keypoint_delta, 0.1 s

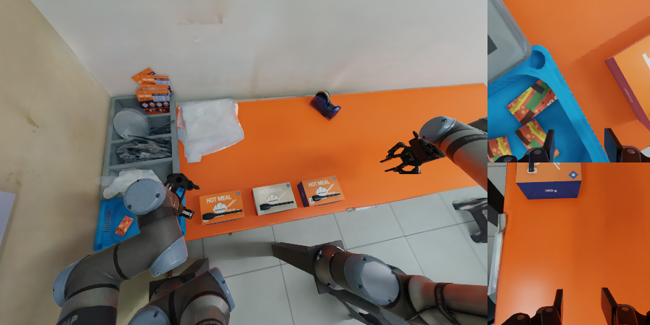R 677 633 274, -34 94 -6, -17 0 98, 41. L -183 682 81, -2 100 2, 94 3 -34, 52. Camera 777, 8 92 39, 100 -9 0

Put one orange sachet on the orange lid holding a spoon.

R500500500499500504501500495 L428505478513498532497502459
